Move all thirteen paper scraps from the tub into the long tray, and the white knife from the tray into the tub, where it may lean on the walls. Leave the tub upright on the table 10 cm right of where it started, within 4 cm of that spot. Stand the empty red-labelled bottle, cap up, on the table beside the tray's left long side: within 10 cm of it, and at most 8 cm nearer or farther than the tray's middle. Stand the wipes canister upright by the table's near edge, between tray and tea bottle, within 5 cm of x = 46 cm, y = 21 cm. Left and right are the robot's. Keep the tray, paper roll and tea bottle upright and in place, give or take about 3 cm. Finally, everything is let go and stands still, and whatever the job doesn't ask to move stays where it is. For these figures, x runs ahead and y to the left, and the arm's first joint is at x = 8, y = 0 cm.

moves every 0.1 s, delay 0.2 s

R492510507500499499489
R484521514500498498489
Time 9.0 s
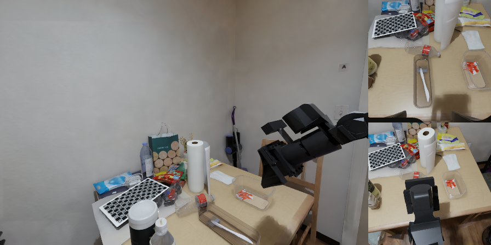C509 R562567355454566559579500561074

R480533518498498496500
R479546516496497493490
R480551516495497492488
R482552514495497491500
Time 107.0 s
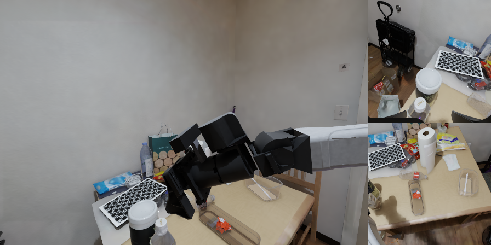C509 R491561331422546542540487590074

R494510494
R495510494
R496510495
R498506497
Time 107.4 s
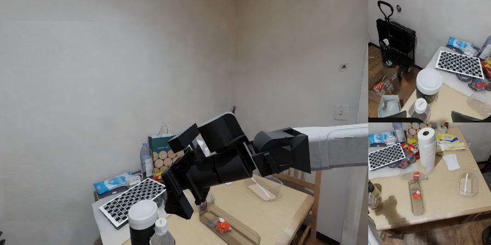C509 R490562330422547541540486591074

R499502499
hold
hold
hold
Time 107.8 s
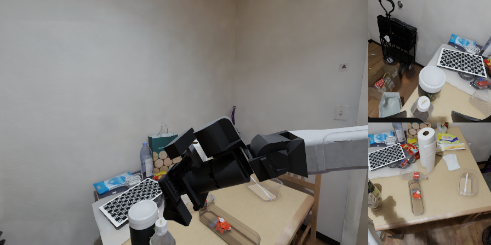C509 R489564330423548541539486591074

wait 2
R493502495508500497491
R487503491515501493491
R482505487521500490489
R482505490525501489492
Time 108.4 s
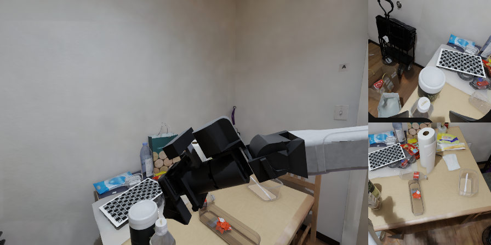C509 R487564328424548543539482590063

R485503495527502488488
R486501498528503488493
R486499498529503488488
R486499497529502488493
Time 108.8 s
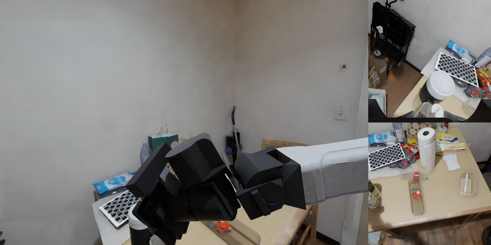C509 R480567321427544553534457584043

R487500496528502487487
R488501495528503486493
R487501495528503486488
R487501494528503485494
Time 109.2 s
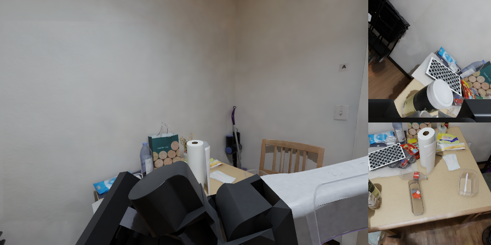C509 R473569317431535563529434569024

R487503495528502484488
R487504496529502484494
R487512500529502484495
R487521503529503482500
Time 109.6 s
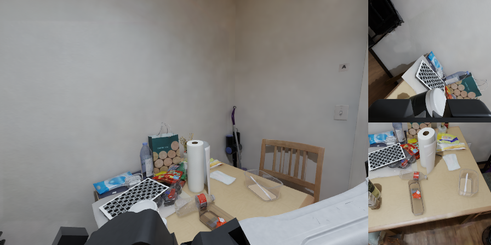C509 R466570313434523572523416549005

R491532511524503482496
R494539517520502483500
R495540521517502485500
R499532517512501486500
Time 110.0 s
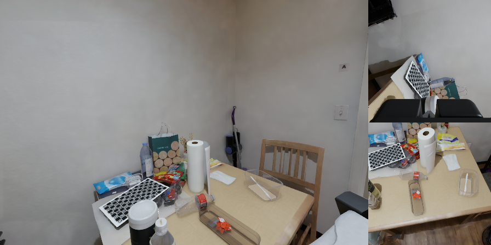C509 R460578313436511576517405527000

R501540522511502485500
R500544526510502488500
R499550528511501488500
R500545524509501487500
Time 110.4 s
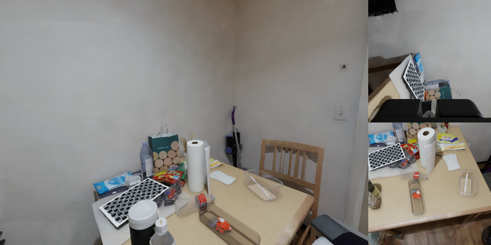C509 R458585316437505578513402517000

R499545523509500487500
R496542523509500490500
R493543525509499491500
R495532521507499491500
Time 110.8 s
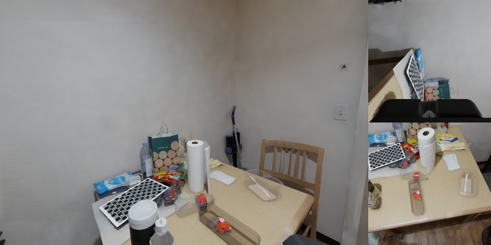C509 R457598322439503579507401509000

R493527525506499493500
R488521528505499497500
R489514524504499498500
R491521527503499497500
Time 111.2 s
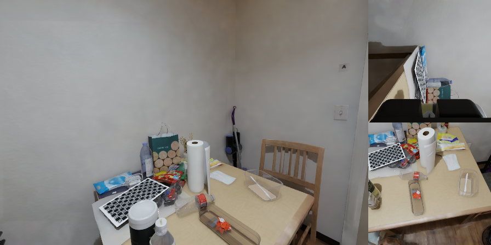C509 R455609327440502580502400504000

R489524529502499497500
R489524531502499497500
R492523533501500497500
R497516532501501497500
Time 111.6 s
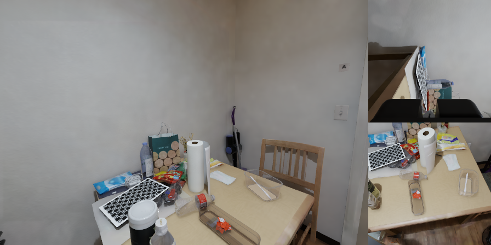C509 R451615334440501580502400503000

R500508529501502498500
R502502526
R503501525501501499500
R505503525
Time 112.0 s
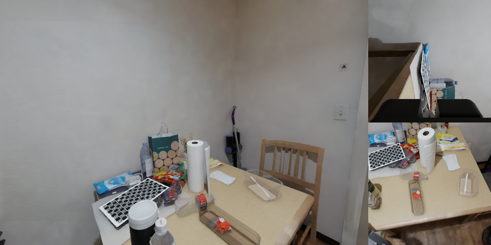C509 R450618342442502582501400503000

R506504526
R508506527
R509506526
R512507526497501502514
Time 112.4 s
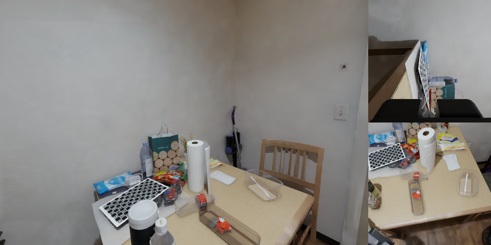C509 R451618347443501582503400503000

R514502527493504508508
R513495524493505510506
R512489522491507515504
R513487520489508518511
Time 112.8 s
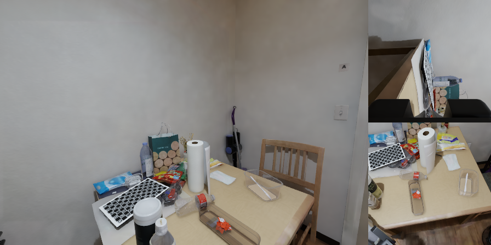C509 R453623351442503582505400507002

R512487519491507515500
R511487519490508518507
R512486520489509520509
R512485521488510524515
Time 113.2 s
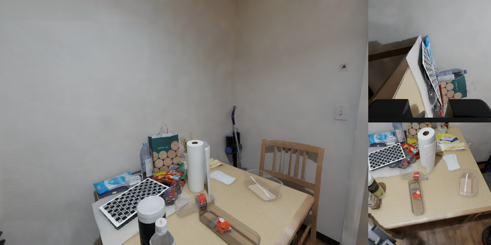C509 R454623352446503584518403516018

R510484521487510526510
R509485521487510528517
R507487519487509528511
R506487517490507522507
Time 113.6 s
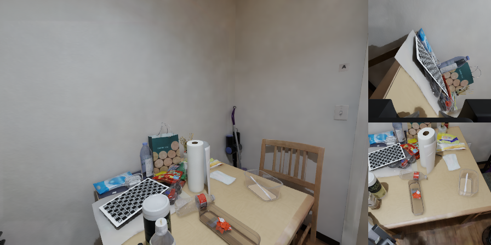C509 R456623355453504588539411524035

R505489515494505514500
R505488514497504509500
R505487514499503506500
R505487513500503504500
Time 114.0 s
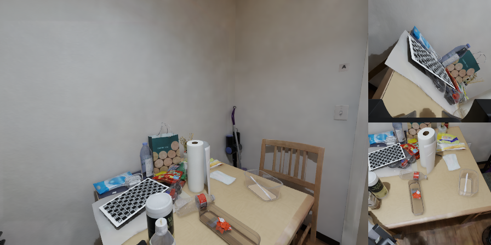C509 R456623356456505590552420530042

R505487513500503503500
R505487512500503503500
R503487510500502503500
R501487506
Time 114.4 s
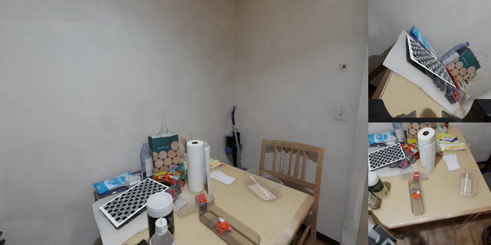C509 R457623357458505590554421529042

R499487501
R497488497
R497491496
R498497496
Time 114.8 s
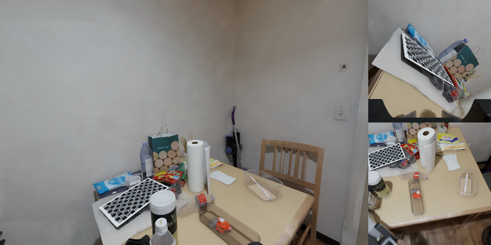C509 R458620360459504591557423528042

R499504496
R499508496
R499509496
R499508497
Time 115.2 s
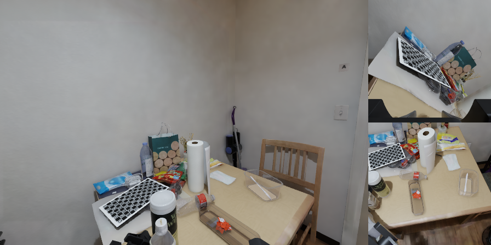C509 R458618360459503591558423528042

R500508498
R500508499
R500508499
R500506499
R500506500
R492505492500496499500
R484505485500491499500
R477503476500488499500
R471501467500486499500
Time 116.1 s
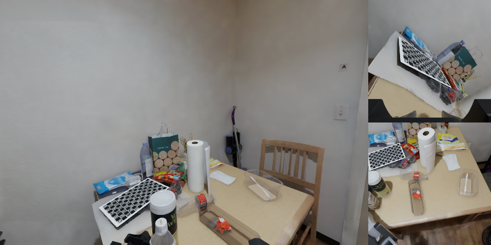C509 R457618360458503591557423529042

R469497461500487499500
R468491459501487501500
R476480461498488503500
R485476465496488502500
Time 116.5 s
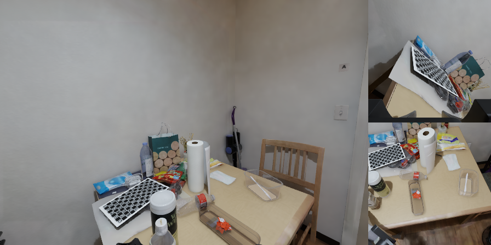C509 R449615349447503585553423536042

R496460470492488503507
R499431474489489509507
R496428483492492513508
R495422481491491516500
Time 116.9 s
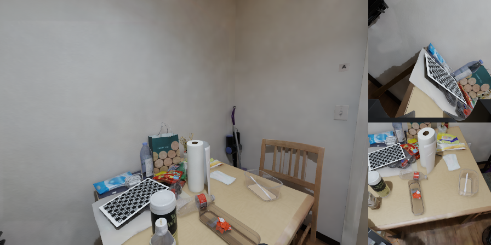C509 R449614339439513578542422546050

R500433477489490512500
R503441473487488508500
R502435470486487510500
R509433470484487512509
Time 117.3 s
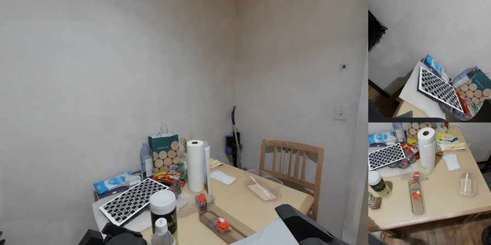C509 R450592335432514572546432557054

R516434471481487512509
R523449475479489510510
R523463480480491509500
R521478484482492507500
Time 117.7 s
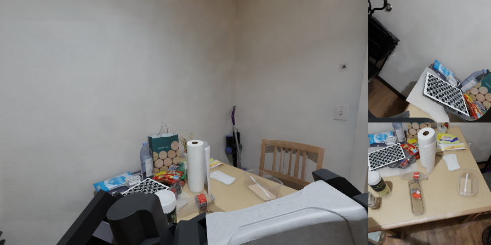C509 R456573327424521561543445572065

R512491488487494504500
R511495493489495503505
R512494497490497502505
R514490498491497502500
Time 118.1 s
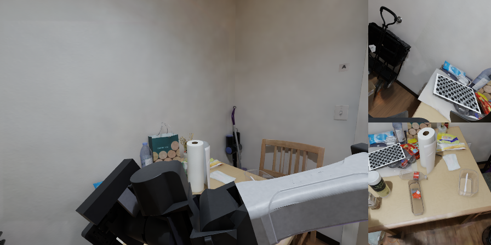C509 R461568322419526553540458582071

R512484499492498504500
R511482499493498504500
R510485499494498503500
R510488500494498503500
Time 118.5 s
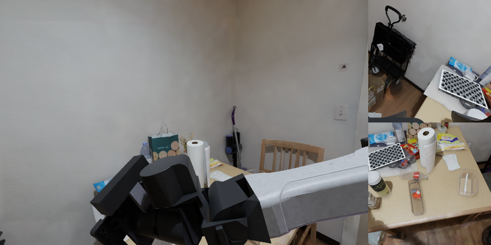C509 R465567321418531549538464586074

R510491500494498502500
R509492501495499502500
R506491501496499502500
R504492502497500502500
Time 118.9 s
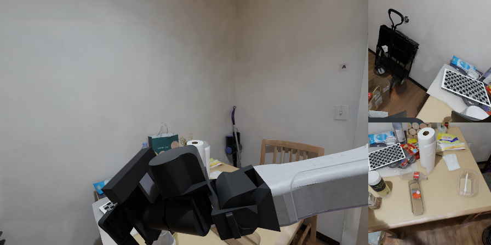C509 R467566320417533546536469588074

R503492502
R503492503
R503491503
R503491503
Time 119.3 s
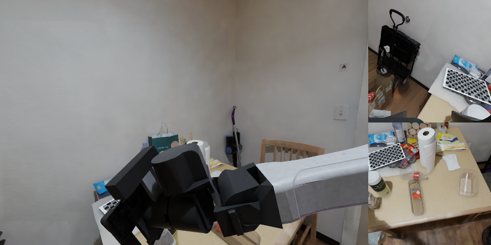C509 R468566320417533545536471589074

R502492502
R501496500
hold
hold
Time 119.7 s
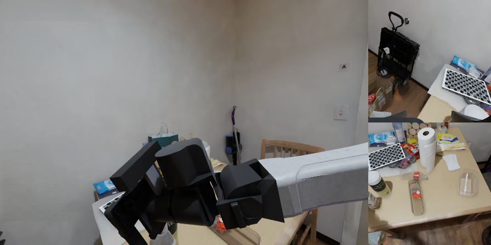C509 R468563321417532545537472589074

hold
R511501509498501501500
R522502519495502503500
R531500528493502504500
R523497523494502504500
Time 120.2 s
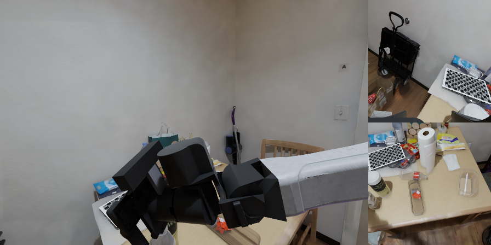C509 R471565322417533544537474589074

R521497519494501505500
R522501517493500505500
R528506519491500504500
R520504517493501503500
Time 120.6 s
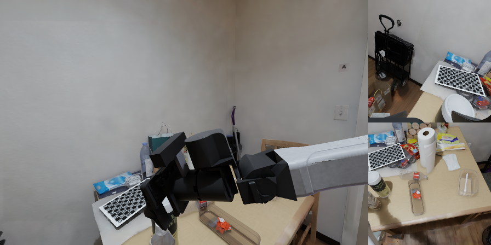C509 R481563332417532546542481589074

R520502517493500504500
R522503517493500505500
R528505522492500505500
R520503517494500504500
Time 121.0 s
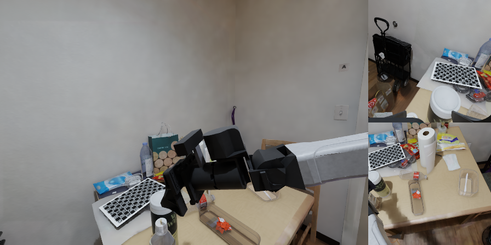C509 R489563339417532545545490589074

R518508516494499504500
R517514517494498504500
R523521522493499504500
R516518517494499503500
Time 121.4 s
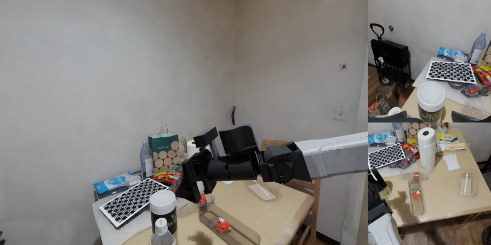C509 R497564348416530545547498588074

R511523513495498503500
R508526512497497504500
R511536517496497503500
R509533513496498501500
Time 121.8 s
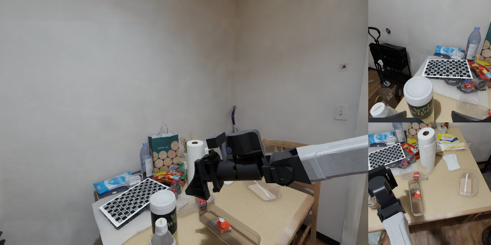C509 R503568355415527545548504588074

R506538513496498500500
R503547513496497501500
R505559518495497500500
R505557513494498497500
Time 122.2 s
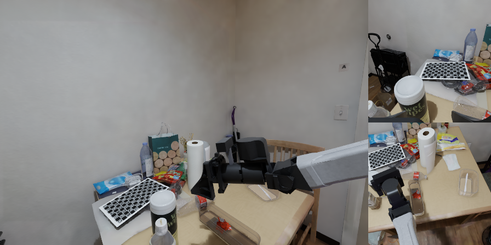C509 R506572361413520545547506588074

R505556512494497497500
R504550514496497500500
R507552517496498500500
R507553512494498497500
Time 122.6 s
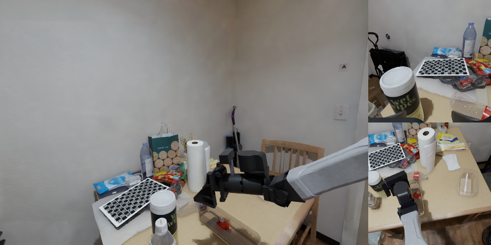C509 R508583367412517544545509589074

R505549508494498497500
R503541507496497499500
R504538507496498499500
R505540506495499498500
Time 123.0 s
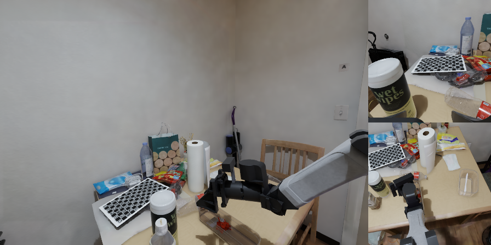C509 R510591372411516543545511589074

R504537504495499498500
R502534503496499498500
R503532502496499498500
R503532503496499498500
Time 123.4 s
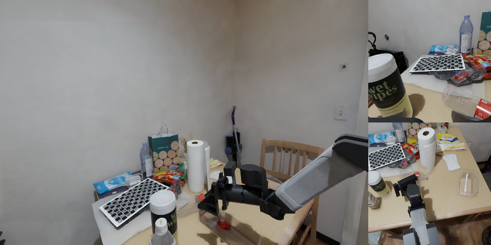C509 R511596375411516542544512589074

R503531503496499498500
R503532503495499498500
R502528501496500498500
R501525500496500497500
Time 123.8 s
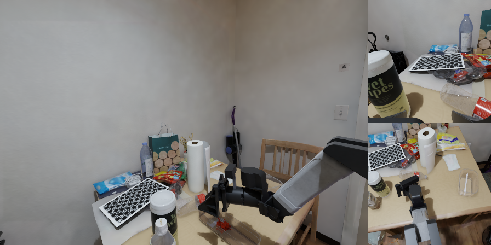C509 R512599376410515541543513589074

R501522499497500497500
R501521499497500497500
R501522499497500497500
R501522499497500497500
R501519499497500498500
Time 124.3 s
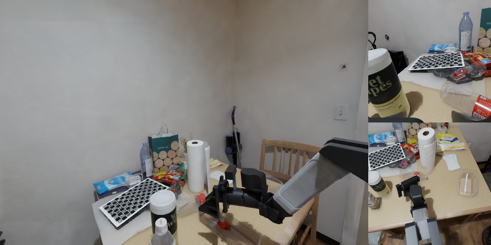C509 R512601376410516541543514589074

R501511499
R500504500
hold
hold
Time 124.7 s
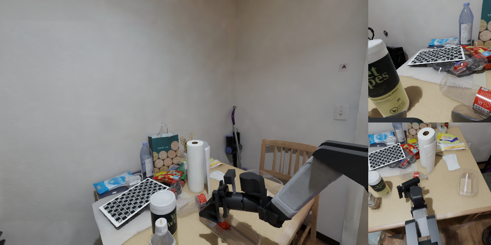C509 R512605376411518541543515589074

R487502507
R473502513500499500500
R464499517
R458492519502499502500
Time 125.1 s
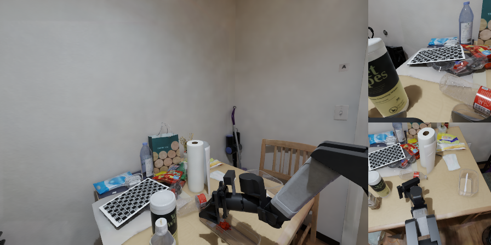C509 R511609378411521540544516589074

R453488518503498502500
R455489518503499502500
R456491518503499502500
R455493519
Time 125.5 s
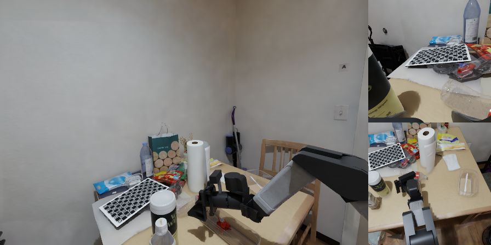C509 R498610383410520537541516590074

R457493518
R456492517502500502500
R455492517
R457491517502500502500
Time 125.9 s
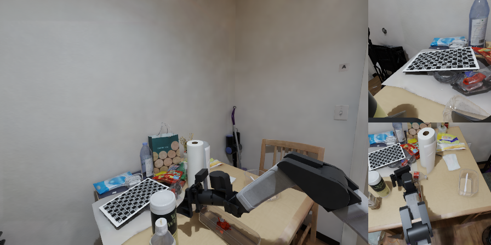C509 R486611389409521536540516590074

R456491514
R455490513
R456490508502500502500
R459490503502500502500
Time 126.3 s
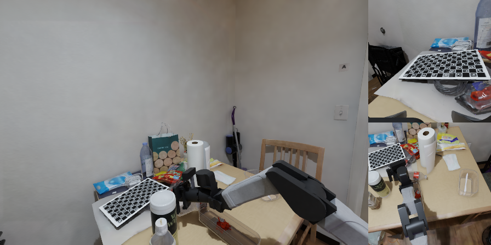C509 R474613395409521535539516591074

R465493497502501502500
R468495494503501503500
R471498491502501502500
R473501489
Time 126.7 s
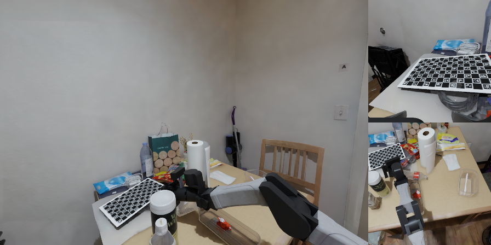C509 R463613395408520535538515591074

R477501487
R480501485
R482499484
R484497484502502502500
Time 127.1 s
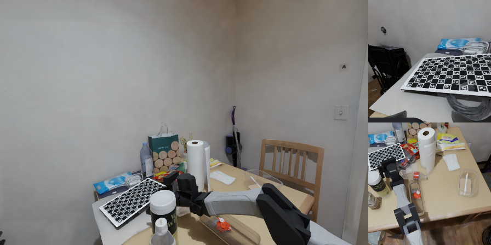C509 R457617392408521534538516591074

R486495485502502502500
R490497485
R494503484500500500500
R495499485500499500500
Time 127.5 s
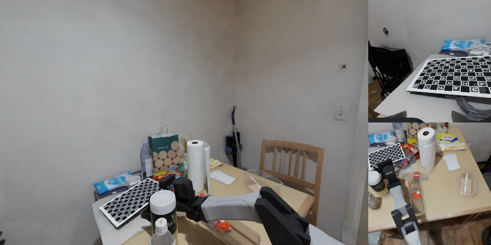C509 R454618388408519535538515591074

R495487486501491501500
R495480485501482502500
R494478479502477503500
R493477476503476504500
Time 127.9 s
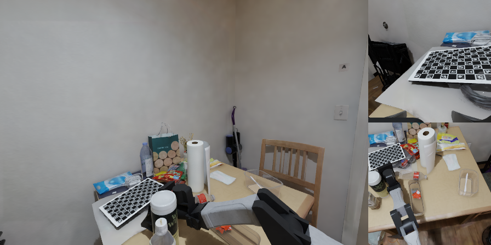C509 R454624383407523529533517593074

R495481475504477504500
R496486471503477503500
R498489468503477503500
R501491466503476502500
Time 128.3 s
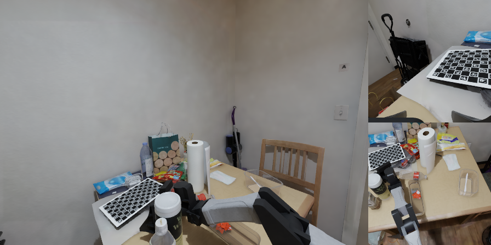C509 R454621377402521508512518598074

R514494475503486502500
R526497484503495501500
R534496489502504500500
R533483494503510501500
